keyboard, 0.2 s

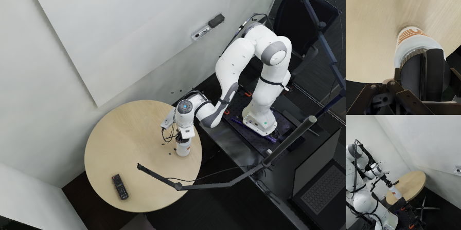R 64 1341 554, 2 100 0, 53 -1 85, 68. Camera 1582, 0 89 46, 100 0 0

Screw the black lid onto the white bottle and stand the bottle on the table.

> x40
